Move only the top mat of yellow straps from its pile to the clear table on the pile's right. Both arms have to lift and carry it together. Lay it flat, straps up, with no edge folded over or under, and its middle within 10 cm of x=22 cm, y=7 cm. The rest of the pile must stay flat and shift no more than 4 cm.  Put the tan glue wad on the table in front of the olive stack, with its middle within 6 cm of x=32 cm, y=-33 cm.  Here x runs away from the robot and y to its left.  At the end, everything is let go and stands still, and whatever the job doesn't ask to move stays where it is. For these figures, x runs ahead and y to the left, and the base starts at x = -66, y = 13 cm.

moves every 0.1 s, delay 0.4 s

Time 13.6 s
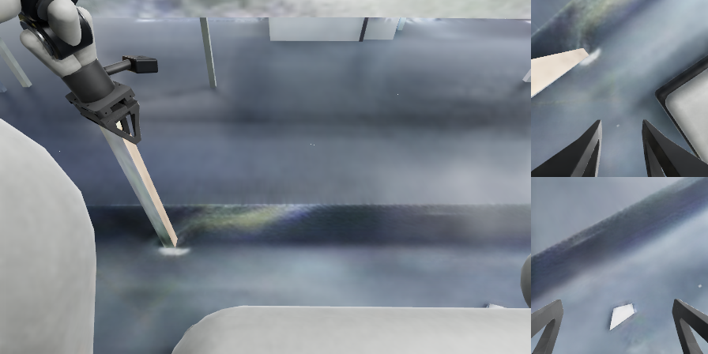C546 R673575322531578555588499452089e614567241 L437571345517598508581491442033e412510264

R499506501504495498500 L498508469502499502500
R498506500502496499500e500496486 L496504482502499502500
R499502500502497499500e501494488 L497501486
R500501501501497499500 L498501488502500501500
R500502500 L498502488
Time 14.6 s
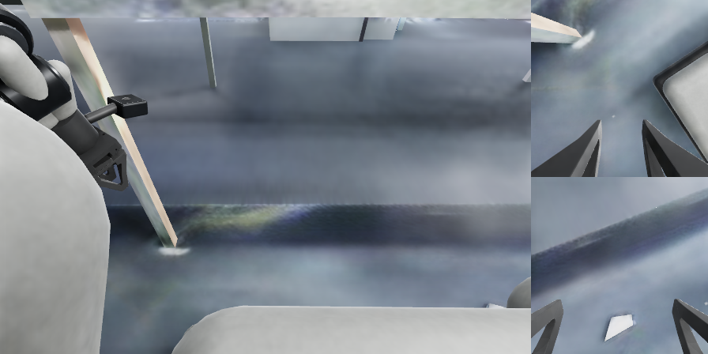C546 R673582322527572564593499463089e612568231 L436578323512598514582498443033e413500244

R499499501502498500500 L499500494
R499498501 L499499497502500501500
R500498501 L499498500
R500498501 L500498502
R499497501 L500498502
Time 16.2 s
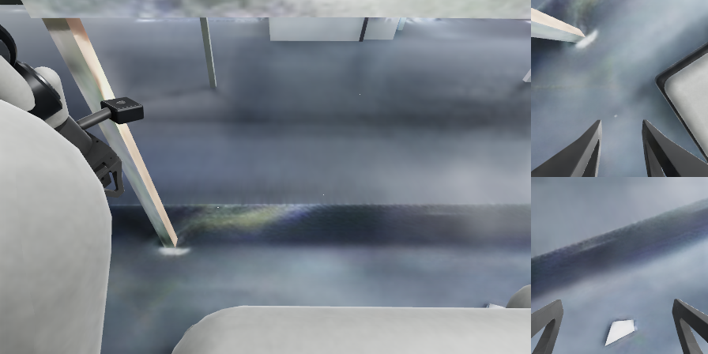C546 R672580322524570568594501466089e612567229 L436573322509598520581504442033e415495239

R500486500e494482502 L501486499e495483504
R501486500e494482503 L500486500e494483504
R500493499e493487503 L502496496e492489505
R500488500e493482503 L502487499e493484504
R500486499e493480502 L500482500e493480504
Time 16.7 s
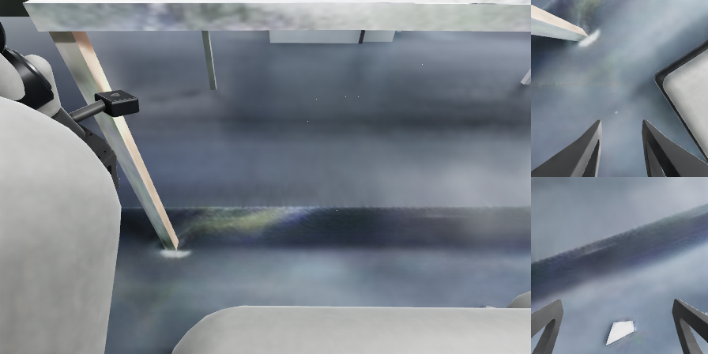C547 R676577320524569568594500467089e617565226 L439572318509598519582504443033e419493236

R499487500e494483502 L500484501e494483503
R498482501e495481502 L498481503e495482503
R499482501e495480502 L498482501e496481503
R500480501e495477503 L498482498e495478503
R501487500e494482503 L500488497e494483504
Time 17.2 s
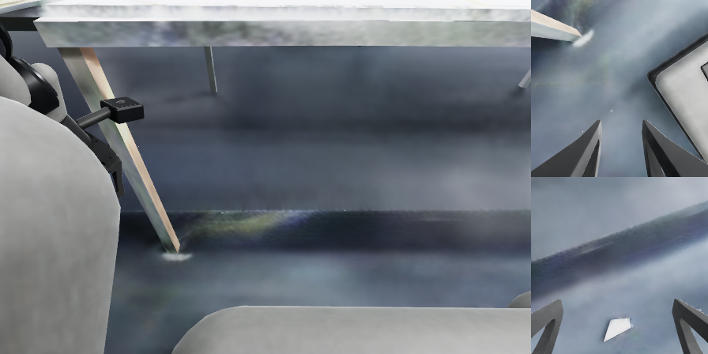C546 R678583324525570567594499466089e618570231 L442579320512598516582499443033e420498240

R499486500e494482502 L500483501e495482503
R498483501e495480502 L499481501e495481503
R499478502e494477503 L498482499e494479503
R501486499e493482502 L501488498e493484504
R500487499e494481502 L501482502e494482504
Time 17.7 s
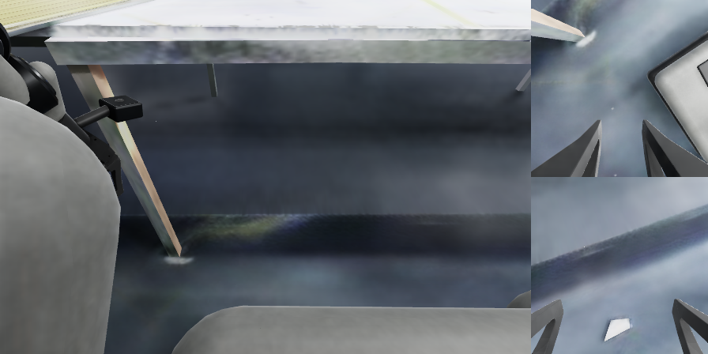C545 R674579319525570567594500465089e613565227 L438574321511598517581501441033e416493240

R499483501e494480502 L499480502e495480503
R500487501e494484503 L498489498e494485503
R500487499e493482502 L501489497e493483504
R499486500e493480502 L501483500e493480504
R500488499e494483502 L500486500e494483504
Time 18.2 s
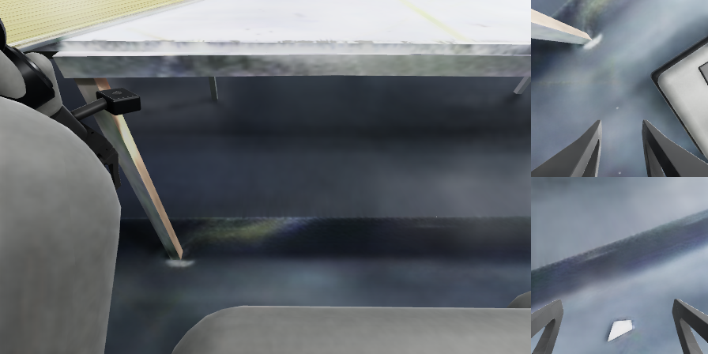C547 R677581320525569568594500465089e617569227 L439576321509598518581503442033e419497239

R500484501e494482503 L499486499e494483503
R501494499e492487502 L503495496e492488505
R500489500e492482502 L502486499e492483505
R499493499e492487502 L500488501e493487504
R500488499e493483502 L500485500e494483504
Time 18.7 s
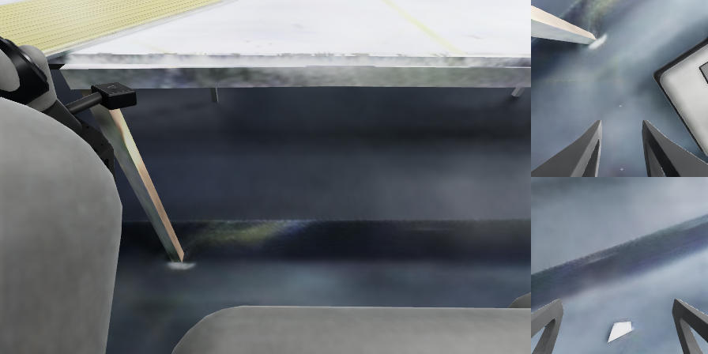C546 R672582323524569568594499467089e613570228 L434579318510598517583502444033e416498236

R499482501e494480503 L500482501e494481504
R499485501e493483503 L499487500e493485504
R500486500e492481503 L502488497e492483505
R500492500e493486503 L501490499e493487504
R500489499e493483502 L500485500e493483504
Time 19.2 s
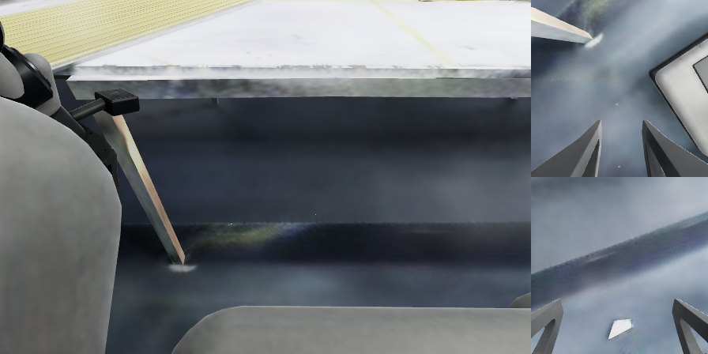C546 R678582319524569568594500467089e619570225 L441577317509598518582503443033e422498235

R499483500e493480503 L499481502e494480504
R498486501e494483503 L499485501e494483504
R498483502e495481503 L497482502e496482503
R498483501e496480502 L497482501e496481502
R500479501e495477503 L498481499e495479502
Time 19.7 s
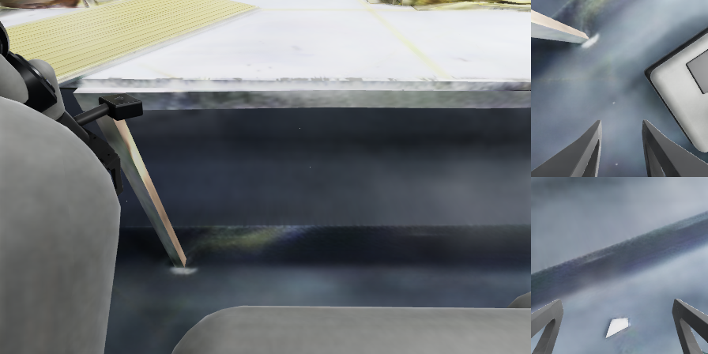C546 R675580322526571566594499465089e615566229 L439576320512598515581499442033e417494240

R501487499e494482502 L500488497e494484503
R500487499e494482502 L500482501e495482503
R498483501e495481502 L498481501e496481502
R499479502e495477503 L498482498e495478503
R500486500e494482502 L500488497e494483504
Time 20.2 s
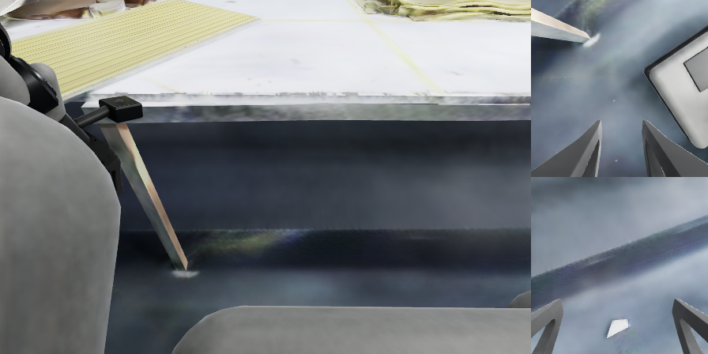C546 R675584322524570567594499467089e616570228 L439581315512598516582499443033e418499234

R501487500e493482503 L500486499e493483504
R500494499e492487503 L502494497e491488505
R500488499e492482503 L501487499e492483505
R500491499e492486502 L500489500e493487504
R499486501e493482503 L500484501e493483504
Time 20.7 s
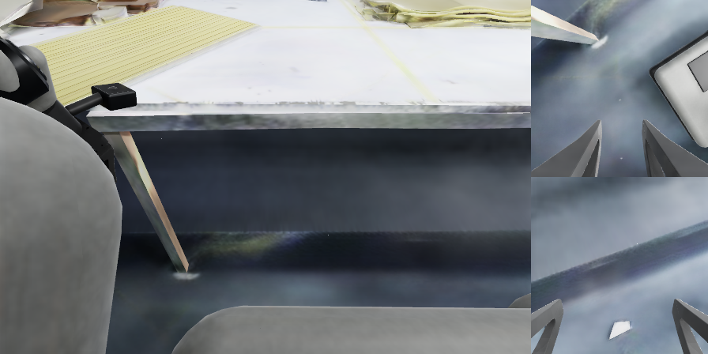C546 R672579323525569568594499466089e613567229 L435575322510598517582502443033e415495240

R498483501e494480503 L499481501e494480504
R498486501e494483502 L498485501e494483504
R499484501e494482503 L498486500e494483504
R501494499e493487502 L501495496e492488505
R500489499e493483502 L501487499e493484505
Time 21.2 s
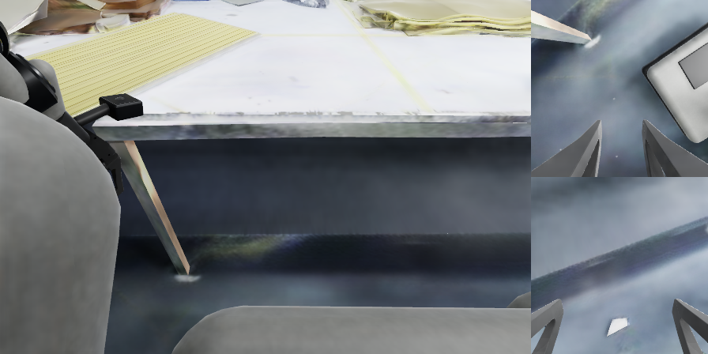C547 R677584319526570567593500464089e616571227 L441580320512598516581500441033e418500239

R500486499e493480502 L500483500e493481504
R499488499e493483502 L500485501e494483504
R499484502e494482503 L498485500e494483503
R499486499e493479502 L501483498e494480504
R499486501e494483503 L499485501e494484503
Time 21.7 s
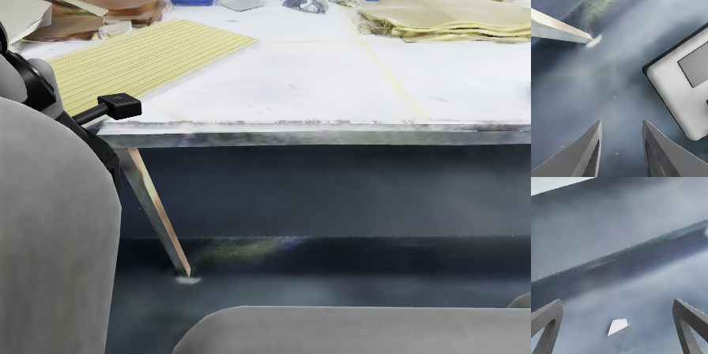C546 R675580323525570567594500466089e616566230 L439576322511598516581500442033e418495241

R500485500e494482503 L500486499e494482504
R500484500e494480502 L501483500e494481504
R499487500e494483502 L500486500e495484503
R499484501e494482503 L498485500e494484503
R501487498e493480502 L501488496e493482504
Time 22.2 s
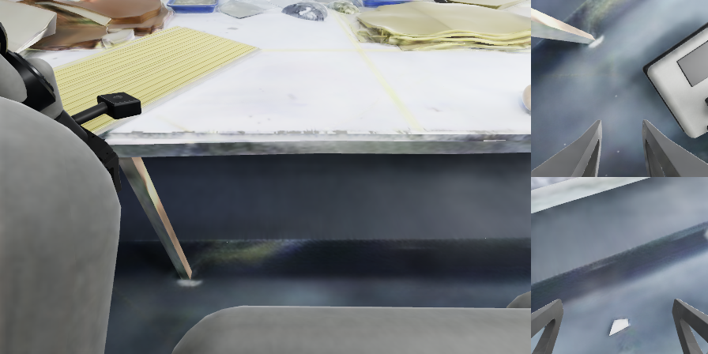C547 R680583318526570567594499465089e620569225 L443579315512598516582500442033e422497235

R500489499e493483502 L501487499e493483504
R499486500e494482502 L499480502e495481503
R498482502e495480503 L498481501e495480503
R499485502e494483503 L498489499e494485503
R501486500e493481503 L500489497e493483505
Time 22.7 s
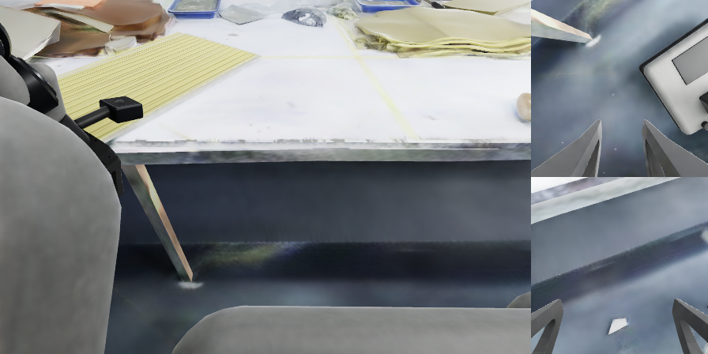C545 R673581324525570566594499466089e614568231 L437577320512598515582499443033e416496240

R500484500e493479503 L501483500e493481504
R500488499e493483502 L501486499e494484504
R498482502e495481502 L498481503e495482502
R498482501e495480502 L497481501e496481502
R499479501e495477503 L498482499e495478503
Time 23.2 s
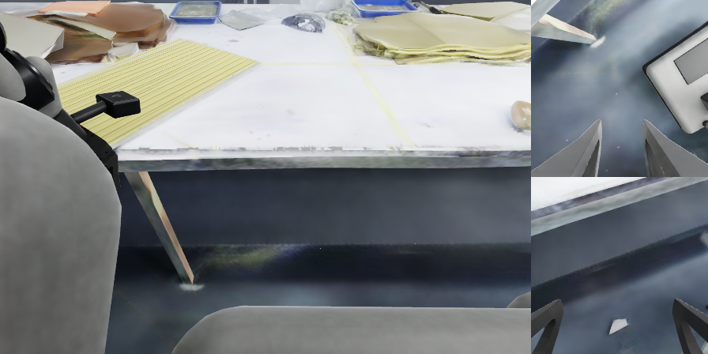C546 R678581324525571566594499466089e619567231 L442577319512598515582498443033e421495239

R500486500e494482502 L500488497e494483504
R499489500e494483502 L500485500e495484503
R499492500e495489502 L499491500e495490503
R500495501e494492503 L497495500e495494503
Re493495503 L500501497e493496504
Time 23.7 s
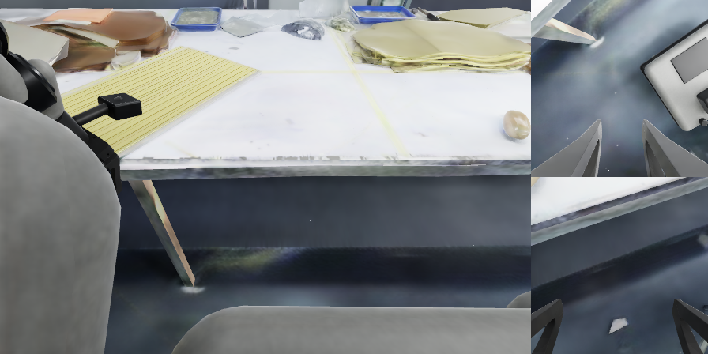C546 R676579318526570566593499465089e615566226 L440575318512598516581499441033e418494238

R501501499e493495502 L501501498e493496504
Re493495502 Le493496504
Re493495502 Le493496504
Re493495502 Le494496504
Re493495502 Le493496504
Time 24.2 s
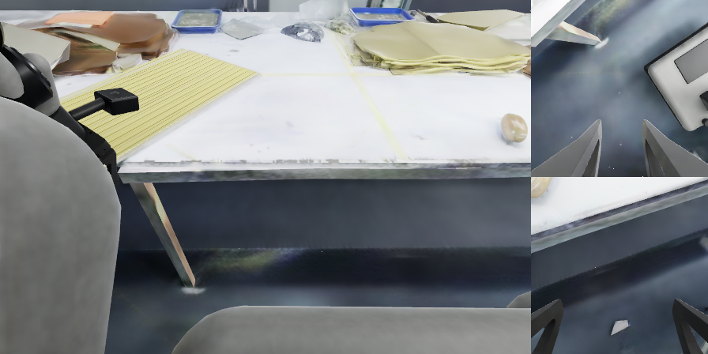C546 R678582323524569568594500467089e619570229 L441578321510598518582502443033e421498239

Re493495502 Le494496504
Re493495502 Le494496503
B504500500
B509502500
B513503500
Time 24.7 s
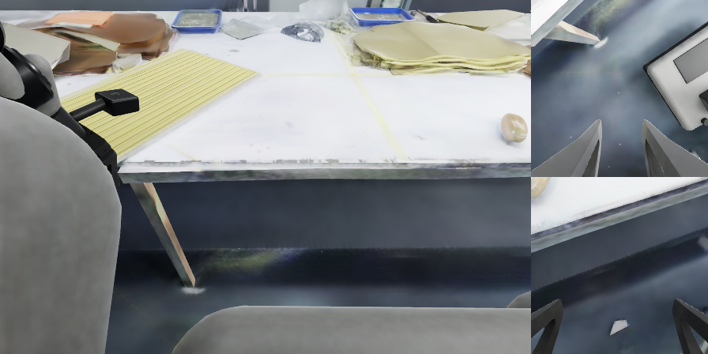C546 R678582323525569568594499466089e619569230 L441578321510598517582502443033e421498240

B517504501
B518506501
B518506500
B518507500
B518507501
B518507501
B518507501
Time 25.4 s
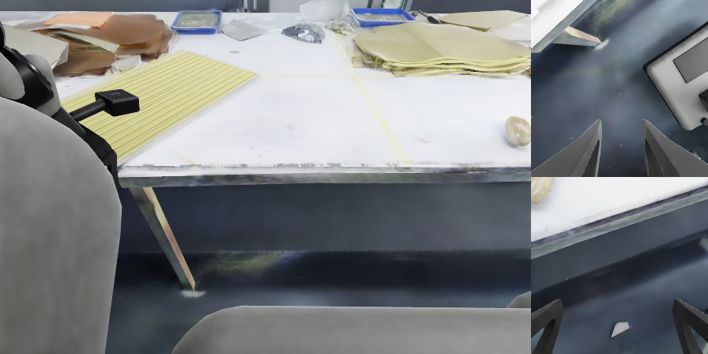C546 R679583322525569567594499465089e619570229 L442579322510598517581501442033e422499241

B518507501
B518507500
B518506500
B518506501
B518506501
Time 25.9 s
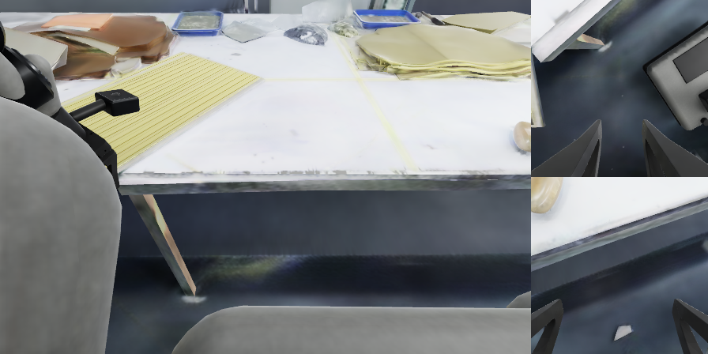C546 R675582325525569568594499466089e615570232 L438579323510598517582501443033e418498241

B518507501
B518507500
B518507500
B518507501
B518507501
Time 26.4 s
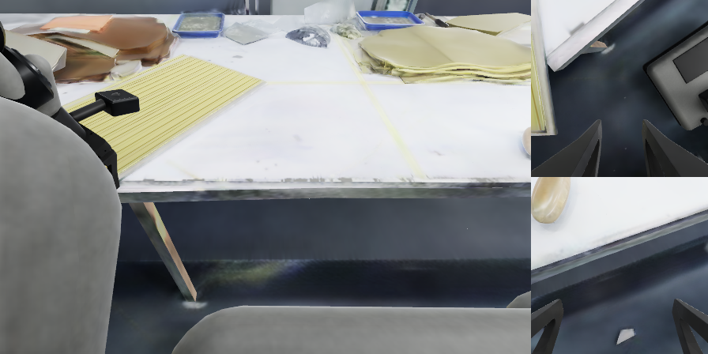C546 R675581325525569568594499466089e615569232 L438578323510598517582501443033e418497241

B518507501
B518507501
B517506501
B517506500
B518506500
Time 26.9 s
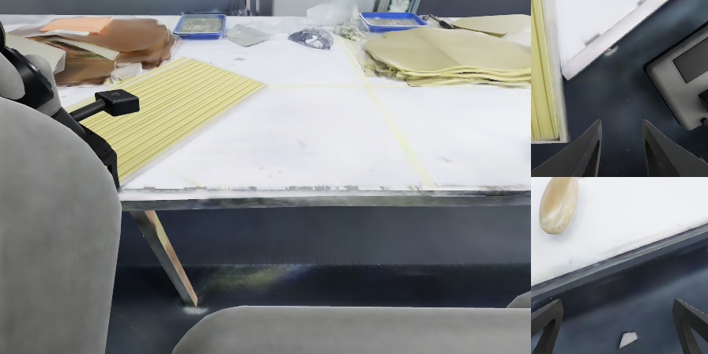C546 R676582322525569567594499466089e617569228 L439578321510598517582501442033e419498239

B518507501
B518507501
B518507500
B518507500
B518507501
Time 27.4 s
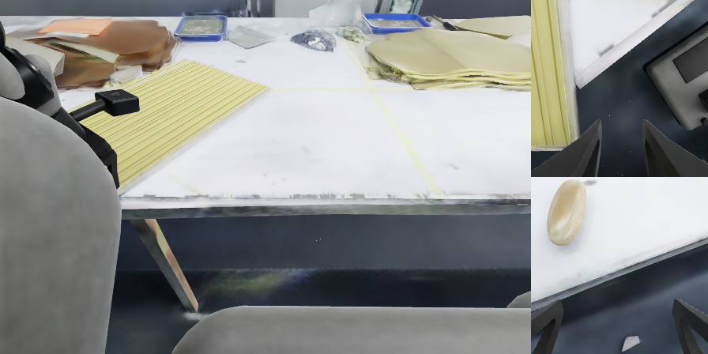C546 R672584323525569567594499466089e612571229 L435580321510598517582501442033e414499240

B518507501
B518507501
B518507501
B518506500
B518506500
